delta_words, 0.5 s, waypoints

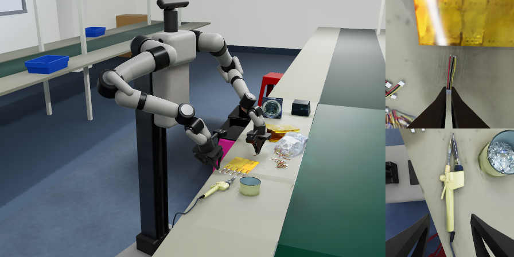R 76 694 1489, 26 91 32, 77 1 -64, 49. L 308 789 1840, -1 100 -3, -86 0 52, 6. Base. Camera 818, 0 34 94, 100 0 0

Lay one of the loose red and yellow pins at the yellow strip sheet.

R down 1 away 1 tipaway 0 open 1 L left 2 down 6 near 5 ccw 4 close 6 B500500501
